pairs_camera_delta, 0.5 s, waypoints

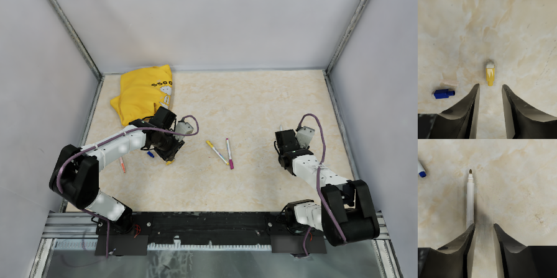R 332 83 988, 48 -7 88, 82 40 -41, 22. L -154 64 995, 29 26 92, 66 64 -39, 27. Camera 941, -5 -50 -86

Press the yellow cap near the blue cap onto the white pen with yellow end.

R: position x=+1 y=-44 z=-13 rotation rx=+10.3 ry=+0.9 rz=+0.9 grip=+1 | L: position x=+0 y=+0 z=+0 grip=+1
